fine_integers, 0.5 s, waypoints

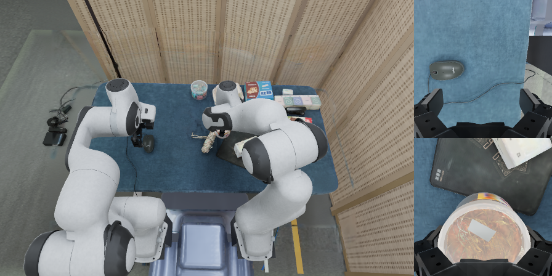R 459 -115 134, -1 -1 -100, -99 15 1, 81. L 325 248 297, -2 0 -100, -100 0 2, 85. Camera -167 -13 1210, 47 -2 -88, -2 -100 1
45894,-11501,13450,20418,-23725,16,8078,32520,24789,29737,22088,-22119,-142,8491

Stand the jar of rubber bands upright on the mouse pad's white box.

41746,-20880,13445,20466,-23726,11,4088,32520,24789,29738,22088,-22118,-142,8491
